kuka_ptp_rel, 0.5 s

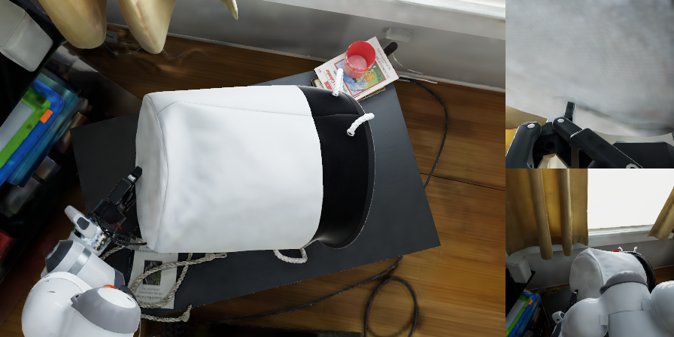R joints 69 87 -11 -76 -75 100 69, 499 320 156, 84 -55 -4, -5 1 -100, 88. Camera 289 31 1683, 15 2 -99, 8 -100 0

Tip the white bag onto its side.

PTP_REL {A1 -2.83, A2 2.57, A3 1.46, A4 2.99, A5 -1.14, A6 6.88, A7 -14.37}
GRIP(87.7)
